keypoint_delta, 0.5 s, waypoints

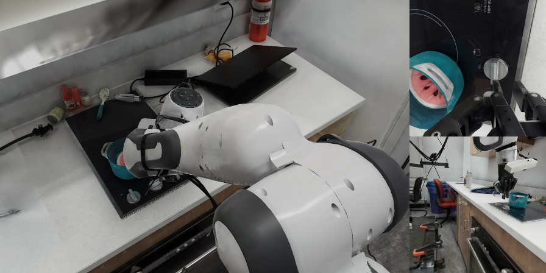R -126 803 585, -26 96 12, 59 25 -77, 21. Camera 1077, 0 74 67, 100 0 0

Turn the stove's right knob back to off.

R482552513496500502501502495
